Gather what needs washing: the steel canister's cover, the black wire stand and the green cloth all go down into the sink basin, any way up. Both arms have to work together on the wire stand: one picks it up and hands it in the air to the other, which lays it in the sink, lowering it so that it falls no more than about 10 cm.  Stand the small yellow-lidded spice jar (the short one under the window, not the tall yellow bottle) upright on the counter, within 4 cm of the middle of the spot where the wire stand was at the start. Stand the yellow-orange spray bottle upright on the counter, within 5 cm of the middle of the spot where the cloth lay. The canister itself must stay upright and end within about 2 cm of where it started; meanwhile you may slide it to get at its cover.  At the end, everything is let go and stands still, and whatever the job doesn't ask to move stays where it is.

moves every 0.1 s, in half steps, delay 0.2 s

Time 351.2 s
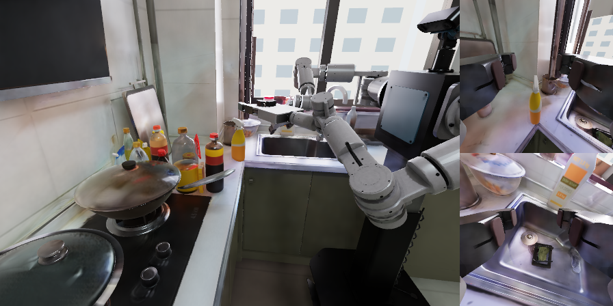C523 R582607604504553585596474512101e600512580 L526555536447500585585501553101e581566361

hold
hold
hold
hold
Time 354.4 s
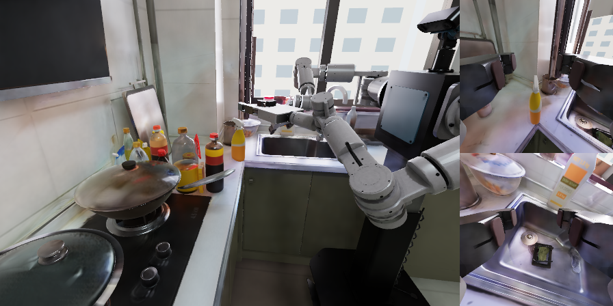C523 R582607604504553585596474512101e600512580 L526555536447500585585501553101e581566361

hold
hold
hold
hold
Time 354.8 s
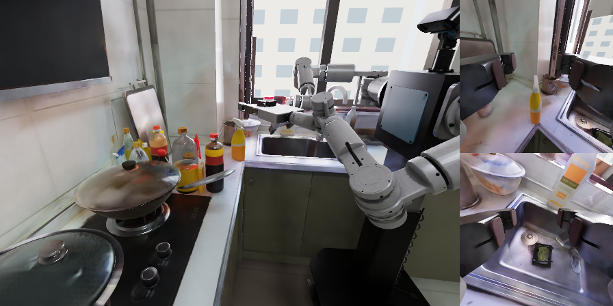C523 R582607604504553585596474512101e600512580 L526555536447500585585501553102e581566361

hold
hold
hold
hold
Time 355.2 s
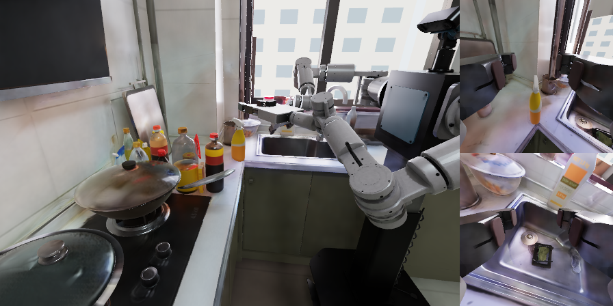C523 R582607604504553585596474512101e600512580 L526555536447500585585501553101e581566361

hold
hold
hold
hold
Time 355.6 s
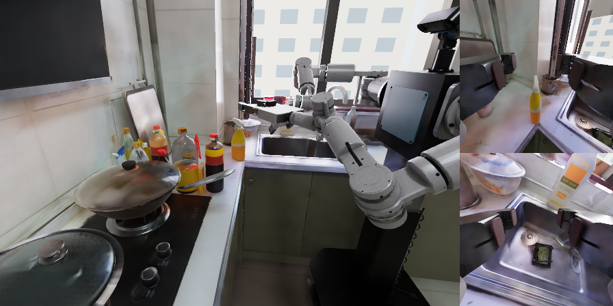C523 R582607604504553585596474512101e600512580 L526555536447500585585501553101e581566361

hold
hold
hold
hold
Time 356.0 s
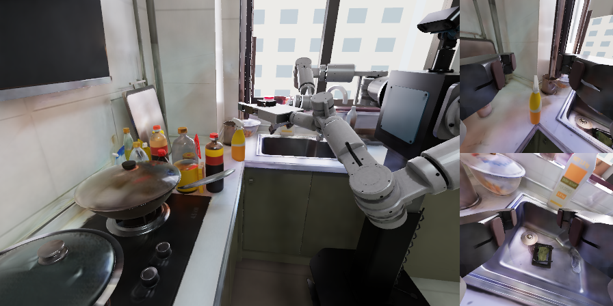C523 R582607604504553585596474512101e600512580 L526555536447500585585501553101e581566361

hold
hold
hold
hold
hold
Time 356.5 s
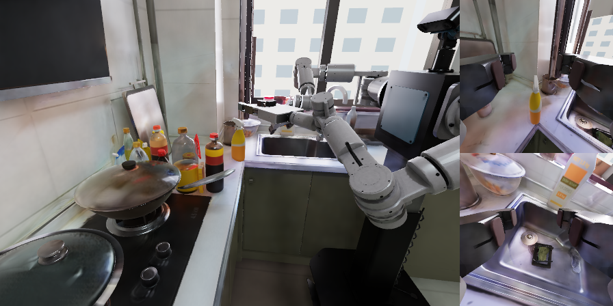C523 R582607604504553585596474512101e600512580 L526555536447500585585501553101e581566361

hold
hold
hold
hold
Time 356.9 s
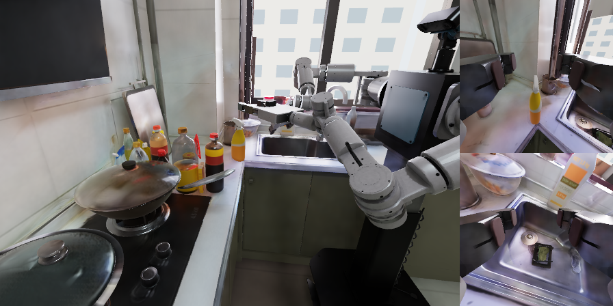C523 R582607604504553585596474512101e600512580 L526555536447500585585501553102e581566361

hold
hold
hold
hold
hold
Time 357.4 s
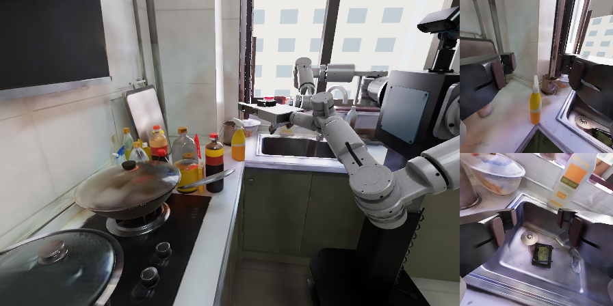C523 R582607604504553585596474512101e600512580 L526555536447500585585501553101e581566361

hold
hold
hold
hold
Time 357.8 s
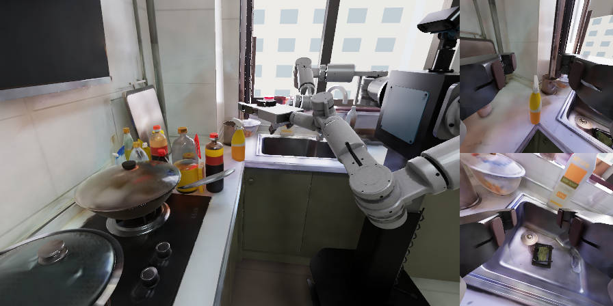C523 R582607604504553585596474512101e600512580 L526555536447500585585501553101e581566361

hold
hold
hold
hold
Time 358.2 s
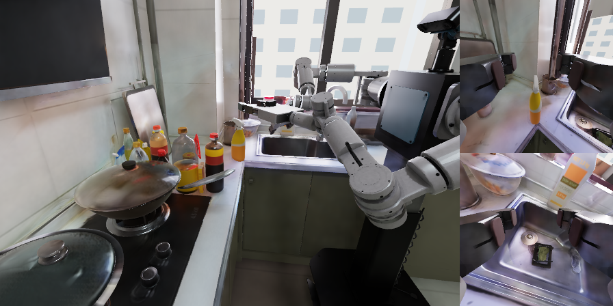C523 R582607604504553585596474512101e600512580 L526555536447500585585501553101e581566361

hold
hold
hold
hold
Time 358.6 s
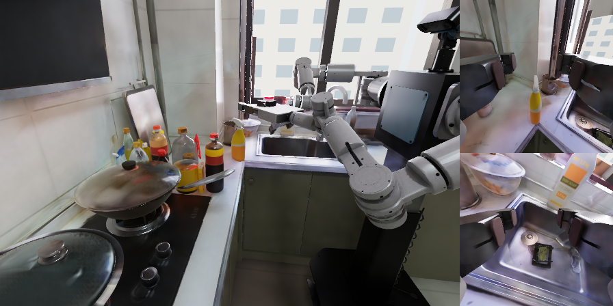C523 R582607604504553585596474512101e600512580 L526555536447500585585501553101e581566361

hold
hold
hold
hold
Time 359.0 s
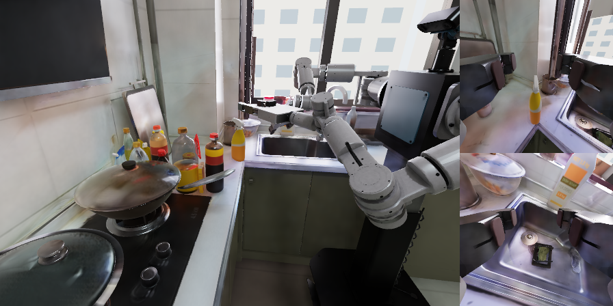C523 R582607604504553585596474512101e600512580 L526555536447500585585501553102e581566361

hold
hold
hold
hold
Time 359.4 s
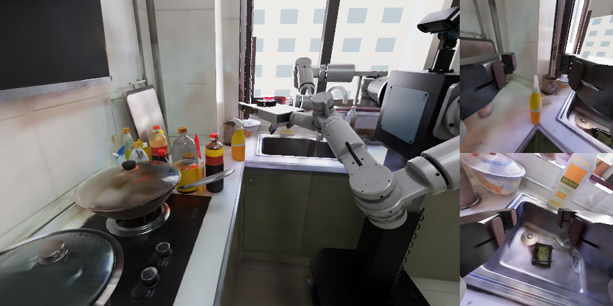C523 R582607604504553585596474512101e600512580 L526555536447500585585501553101e581566361

hold
hold
hold
hold
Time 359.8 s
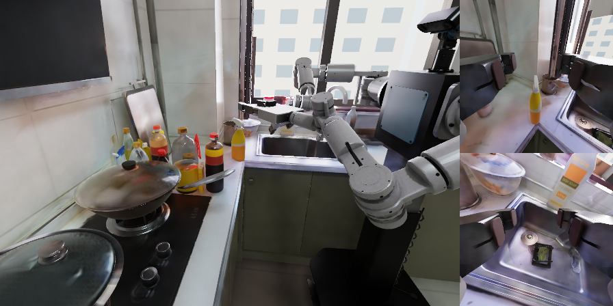C523 R582607604504553585596474512101e600512580 L526555536447500585585501553101e581566361

hold
hold
hold
hold
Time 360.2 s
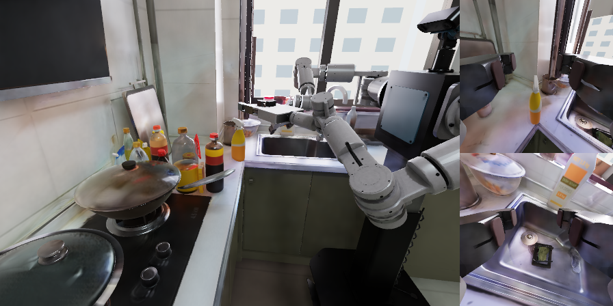C523 R582607604504553585596474512101e600512580 L526555536447500585585501553101e581566361

hold
hold
hold
hold
hold
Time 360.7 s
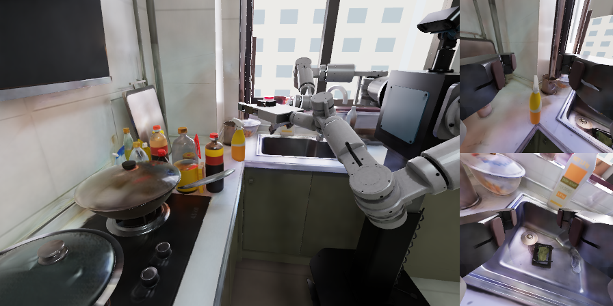C523 R582607604504553585596474512101e600512580 L526555536447500585585501553101e581566361

hold
hold
hold
hold
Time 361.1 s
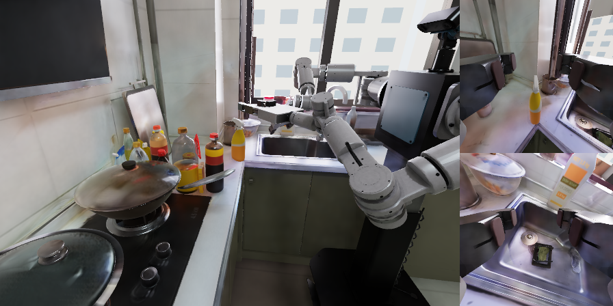C523 R582607604504553585596474512101e600512580 L526555536447500585585501553102e581566361

hold
hold
hold
hold
hold
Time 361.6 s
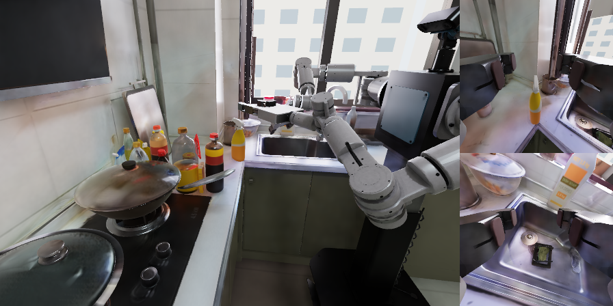C523 R582607604504553585596474512101e600512580 L526555536447500585585501553101e581566361

hold
hold
hold
hold
hold
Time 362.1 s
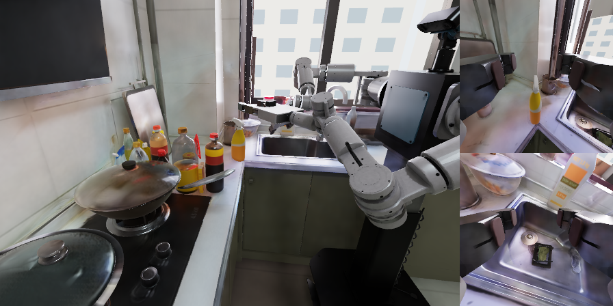C523 R582607604504553585596474512101e600512580 L526555536447500585585501553101e581566361

hold
hold
hold
hold
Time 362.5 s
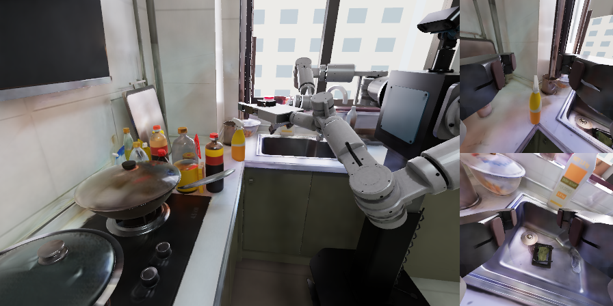C523 R582607604504553585596474512101e600512580 L526555536447500585585501553101e581566361

hold
hold
hold
hold
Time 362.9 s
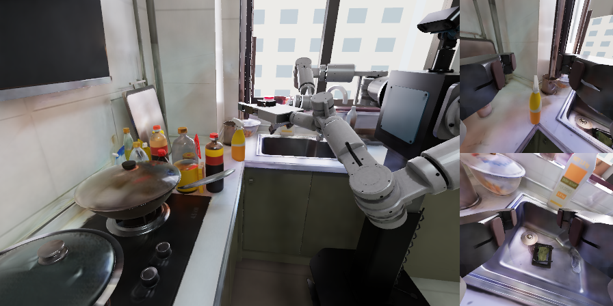C523 R582607604504553585596474512101e600512580 L526555536447500585585501553102e581566361

done
